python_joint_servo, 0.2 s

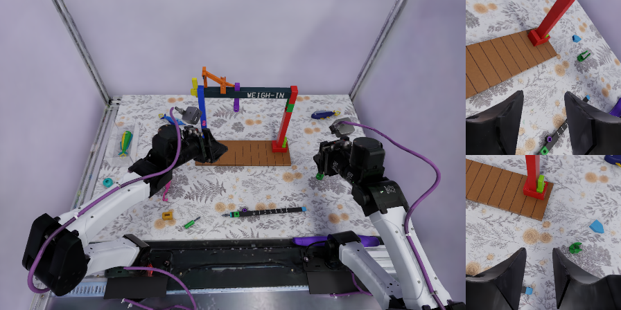R joints 9 39 46 -34 -5 -4, 247 -255 243, 87 22 -43, 26 -97 2, 31. L joints -33 65 45 5 13 -26, 289 56 243, 67 -70 -25, -55 -69 47, 45. Camera -199 42 899, 57 -4 -82, -3 -100 2
right.servo_j([0.153, 0.678, 0.805, -0.586, -0.090, -0.063])
right.gripper.move(0.031)
left.servo_j([-0.577, 1.141, 0.783, 0.085, 0.219, -0.447])
left.gripper.move(0.045)

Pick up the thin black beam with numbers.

right.servo_j([-0.142, 0.689, 0.819, -0.787, -0.419, -0.304])
left.servo_j([-0.573, 1.137, 0.746, 0.047, 0.323, -0.312])
left.gripper.move(0.046)
